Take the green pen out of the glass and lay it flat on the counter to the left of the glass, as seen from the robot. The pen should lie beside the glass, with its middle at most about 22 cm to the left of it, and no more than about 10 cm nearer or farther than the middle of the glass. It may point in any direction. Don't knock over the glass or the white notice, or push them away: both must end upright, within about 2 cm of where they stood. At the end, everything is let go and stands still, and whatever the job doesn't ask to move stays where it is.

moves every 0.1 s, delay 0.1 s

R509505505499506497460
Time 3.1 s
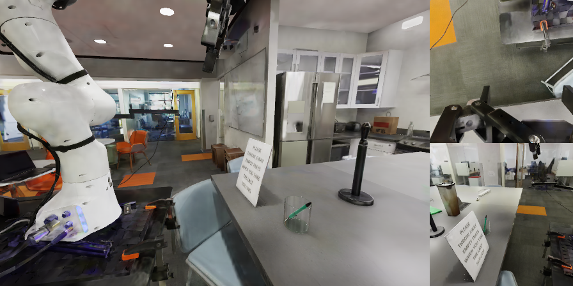C511 R496482329472593478495521598087e398415364

R518510511498512494460
R533521520497520490460
R544530528497525487468
R551538532497528486477
R554543533497530486486
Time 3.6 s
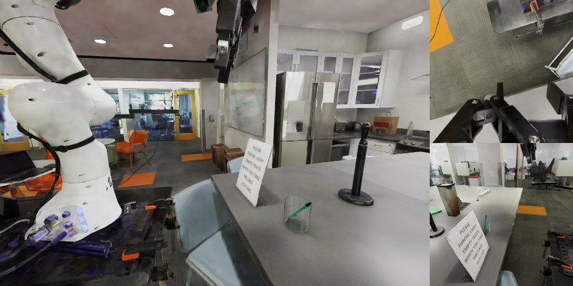C511 R505487334478595480516524596053e402415364

R555546533497530486495
R555547532497530486500
R554549532497529487500
R553550532497528487500
R553552532497527487500
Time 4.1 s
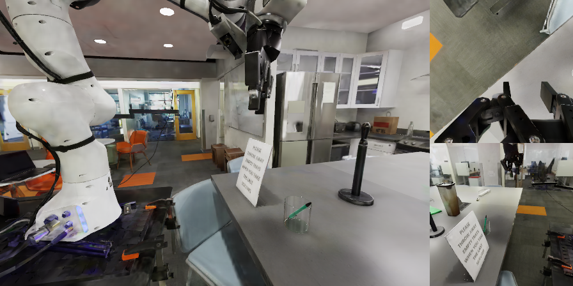C511 R525504346489597481553523582043e414415365

R553554532498526488500
R553555531497525488500
R553555529497524488500
R555555527496524488500
R556556526496524489500
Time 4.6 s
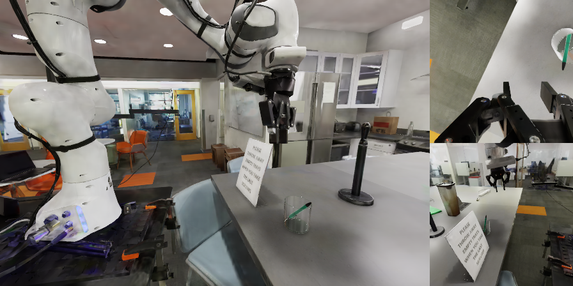C511 R542525359498598480579514559043e431418367

R556557525496524489500
R556559524496523489500
R548553518496519491500
R541546512496515492500
R530528504497509495500
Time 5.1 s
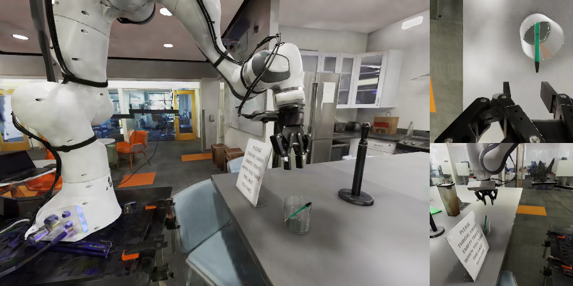C511 R558546369504597476594505535043e449427369

R521512499498505496500
R515501497499503497500
R511496496499501498500
R508496497
R507497498
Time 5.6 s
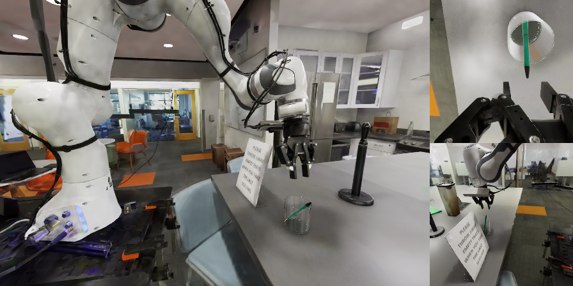C511 R563552370505597475596502529043e456431370

R505499498
R503500499
R502501499
R501502500
hold
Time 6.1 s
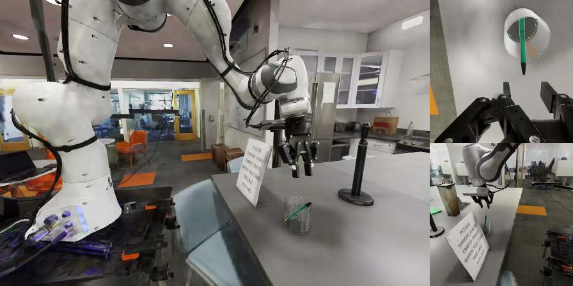C511 R564551369506596474596502529043e456431371

hold
hold
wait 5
R503512499497500499500
R507526498495500497500
R510542495494500497500
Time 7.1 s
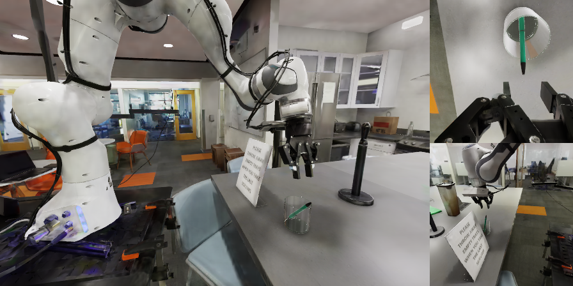C511 R564552369507596472596502529043e457432371

R513554494495500496500
R513552492497500497500
R512544491
R511531493
R510520495
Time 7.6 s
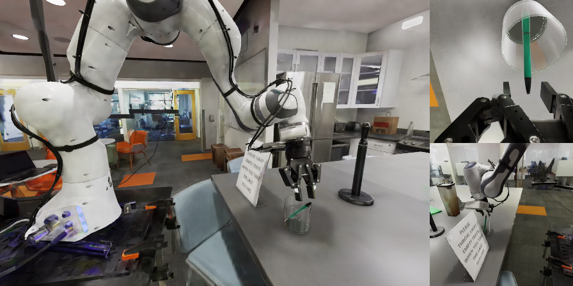C511 R567570365508594466596502528043e465439373

R508510498
R507504501
R505501502
R504501502
R503501502
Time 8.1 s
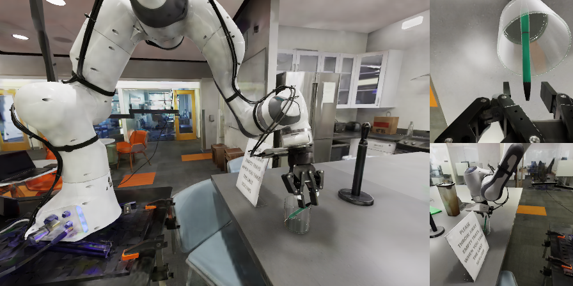C511 R568572364508594466596502528043e467442373

R503502502
R502502501
R501502500
hold
hold
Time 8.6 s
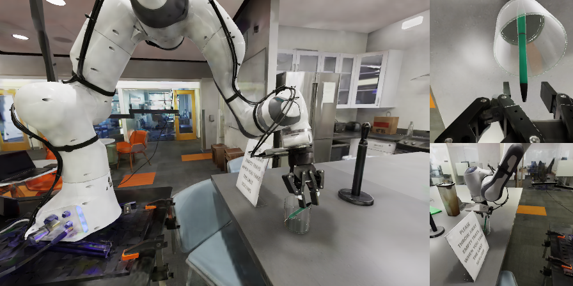C511 R569573365510594467596500529043e468442373

hold
hold
hold
R499500500500500500460
R499500500500500500460
R499500500500500500460
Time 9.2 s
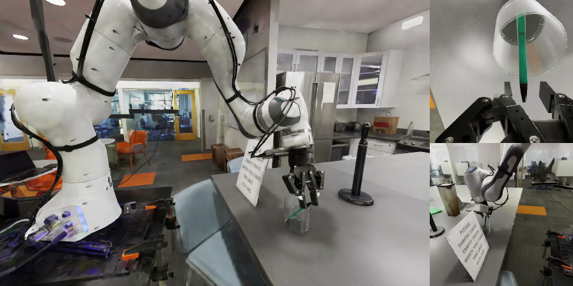C511 R569573365510594467596500529035e468442373

R499500500501500500469
R499500500501500500477
R499500500501500500487
R498500500500500501490
R498500500500500501490
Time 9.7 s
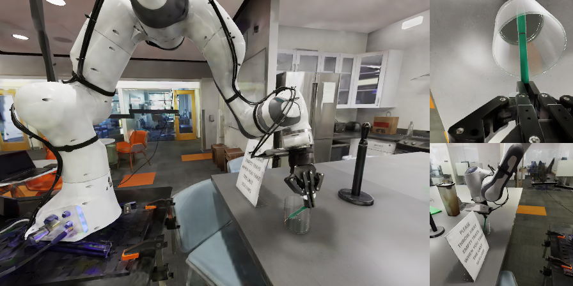C511 R569573365510594467596500529009e467441373

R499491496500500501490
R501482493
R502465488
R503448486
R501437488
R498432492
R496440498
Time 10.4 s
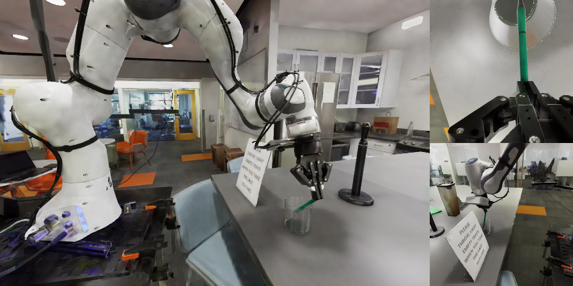C511 R572561359512593466596498528004e464438371

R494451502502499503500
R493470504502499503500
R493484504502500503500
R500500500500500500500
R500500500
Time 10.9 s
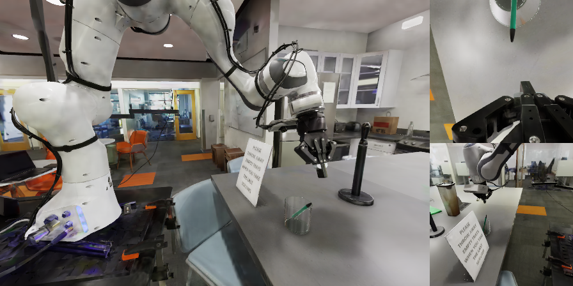C511 R572547358513593466596497528000e458432370

hold
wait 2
R499510502500504501540
R496521504501508501540
R494537508501511502540
R493548511501513503532
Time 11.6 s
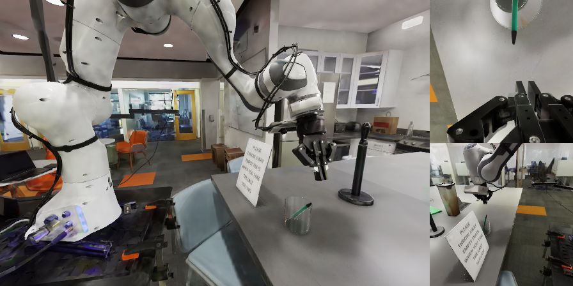C511 R571551358510593466597498523020e459434371

R495552514501510503524
R499551516501507502515
R504541514501504500507
R506532512
R507521509
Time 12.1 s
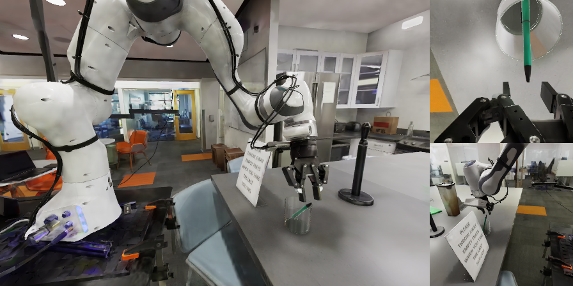C511 R567569363505594467599500515044e466440372

R507515507
R507508505
R507503503
R507501502
R506500502
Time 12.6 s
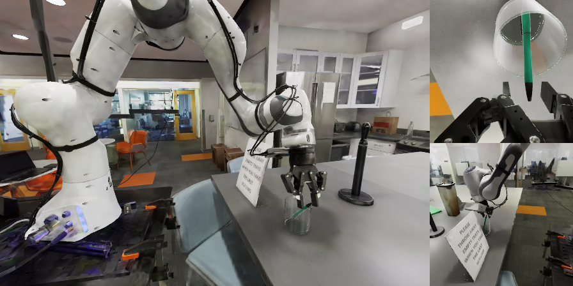C511 R567573364505594467599500515044e468442373

R506500502
R505500503
R505501503
R503501502
hold
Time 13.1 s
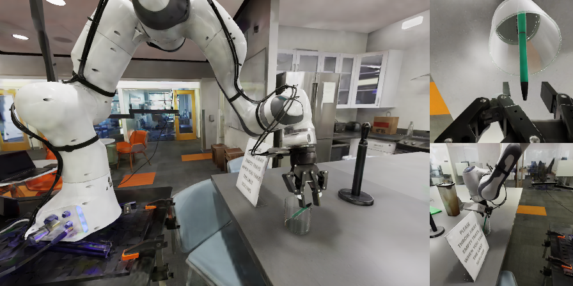C511 R569572364506594466599499515044e468443374

hold
hold
hold
R498499500
R498499500
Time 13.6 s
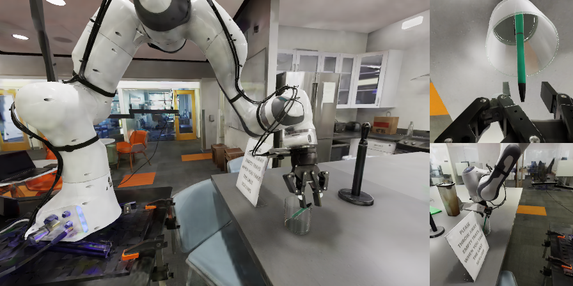C511 R569573364506594466599499514044e469444374

R498499500
R498499500
R498499500
R498499500
R498499500500500501460
R499499500500500501460
R499499501500499501460
R500499501500499500468
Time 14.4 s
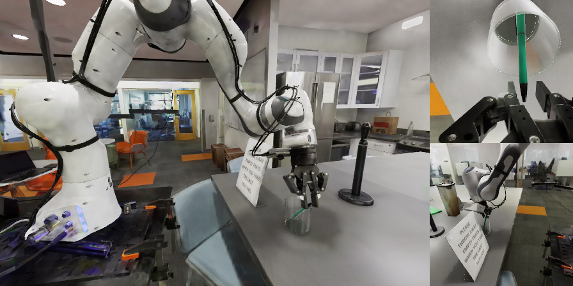C511 R569573364505594466599500514022e469444374

R500499501500499500477
R500499500500500500486
R500499500500500500490
R500499500500500500490
R500490496500500500490
R501482492
R501465488
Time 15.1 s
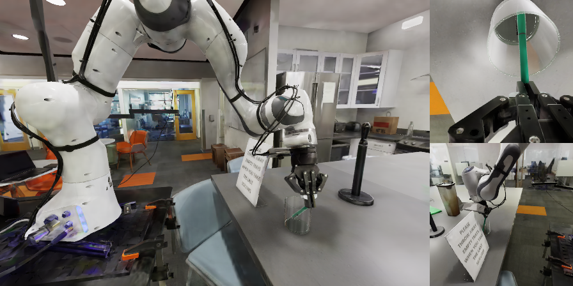C511 R569572364505594466599500514009e468442374

R501451484
R500441484
R498437486
R497446491
R496457494
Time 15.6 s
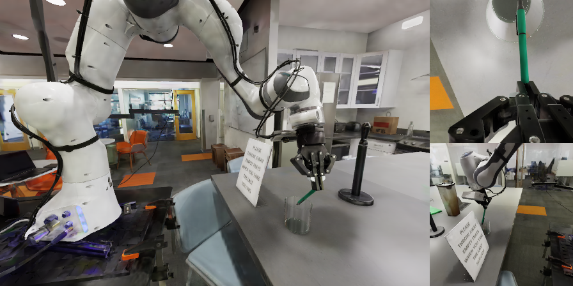C511 R571552360505594466599500514009e462437372

R496476497
R496490498
R497499499
R497502499
R497502499
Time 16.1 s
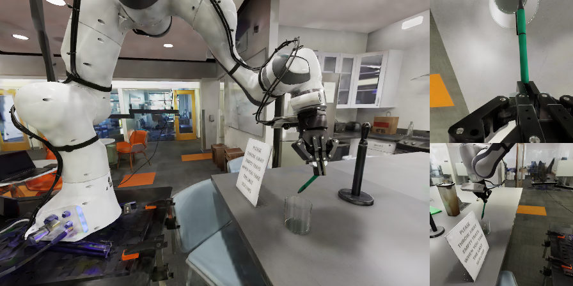C511 R570546359505594466599500514009e459433372

R497502499
R498502499
R498502499
R499501499
hold
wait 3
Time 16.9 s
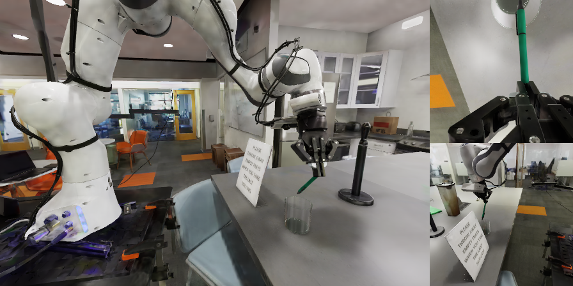C511 R570546359505594466599500514009e459433371

hold
R503500513505498501491
R506501526510496503491
R512504545518493505491
R518505556523491507491
R524513562527490509491
R527522563528489510491
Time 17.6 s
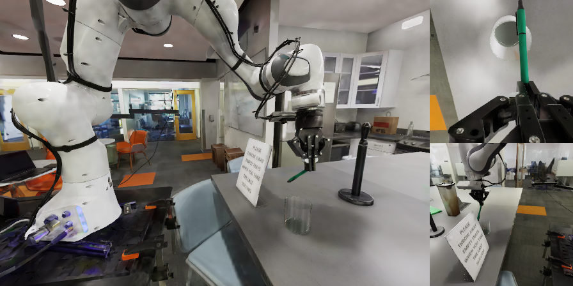C511 R571546376501599489597502522009e461436370

R530536560529489510491
R531546558529489510491
R530557553528489510491
R529564550527489510491
R526572545524491509491
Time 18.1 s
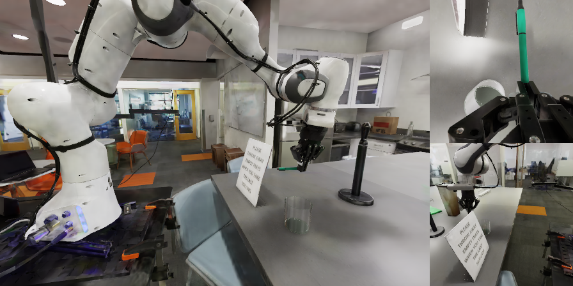C511 R577559398488596525593502537009e474451366

R523578541522492508491
R517578535516495506491
R513576530511497504491
R509563523506499503491
R507550518
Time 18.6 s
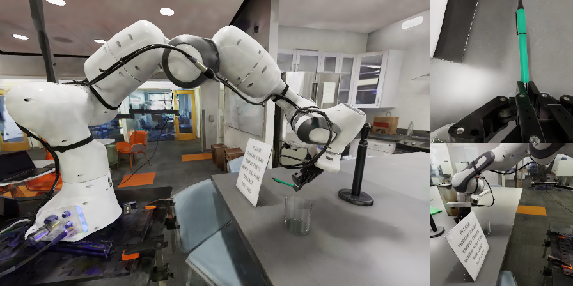C511 R579585410479588543590500544009e485473364

R507535513
R507527510
R506518508
R506514505
R505512504
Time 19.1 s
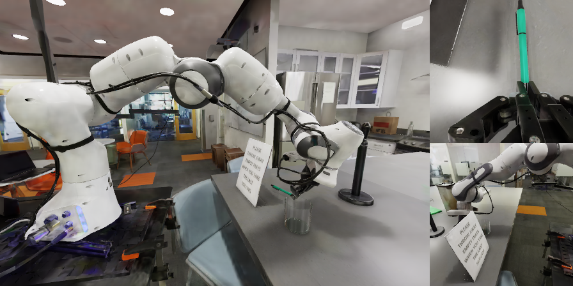C511 R580592413478587545590500544009e487482365

R505511503
R504512503
R503512503
R502512503
R502509501
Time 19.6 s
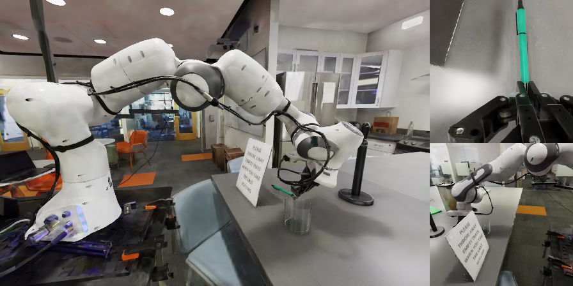C511 R580594414478587545590500544009e488484366

R502505499
R502501498
R501498498
R500498498
R499498499
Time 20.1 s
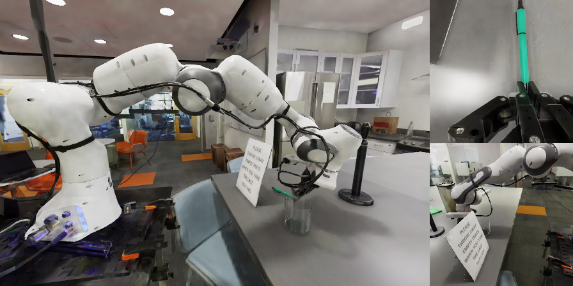C511 R582595414479587544590500544009e488486367

R498499500
R497499500
R497499500
R497499500
R497499500
R497499500
R497500500499499500535
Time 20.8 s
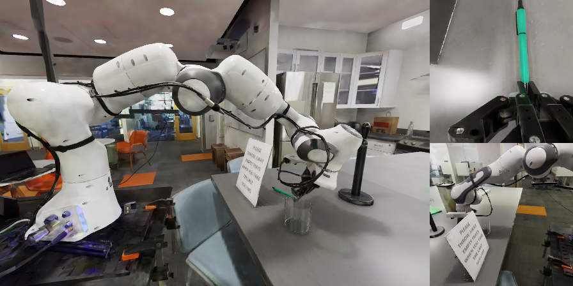C511 R582595414479587544590500544009e488486367

R497500499499499500535
R498499499499499500534
R498498498499499500525
R499489497500499500517
R500480495500500500508
